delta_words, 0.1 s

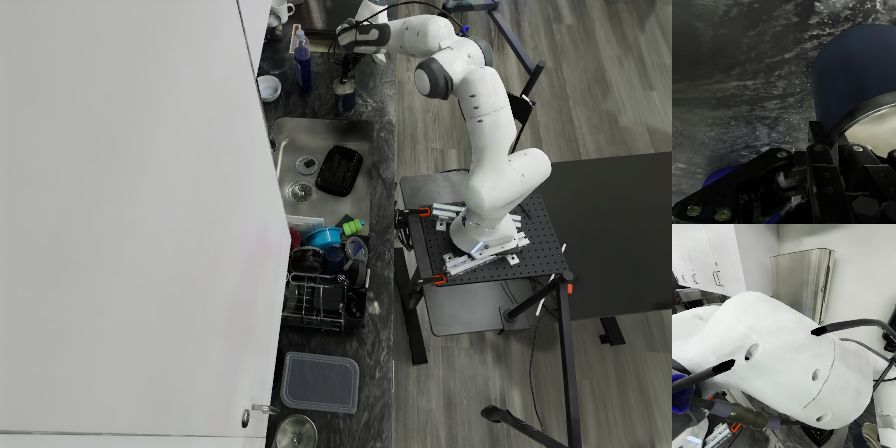R 26 1250 1249, -31 95 -6, 10 -3 -99, 7. Camera 1489, 0 89 45, 100 0 0

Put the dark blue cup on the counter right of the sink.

R left 14 down 5 away 10 tipaway 1 tipleft 2 open 28
